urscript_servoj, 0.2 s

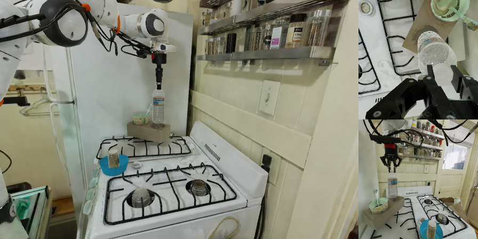R joints 21 27 12 -66 -6 93 55, 602 345 359, 0 -1 -100, 39 92 -1, 28. Camera 254 -528 482, 46 84 -30, 88 -46 5
servoj([0.3699, 0.4750, 0.2157, -1.1587, -0.1003, 1.6272, 0.9595])
rq_move(173)

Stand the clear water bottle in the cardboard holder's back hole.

servoj([0.3569, 0.4410, 0.2157, -1.2733, -0.0955, 1.7085, 0.9562])
rq_move(255)
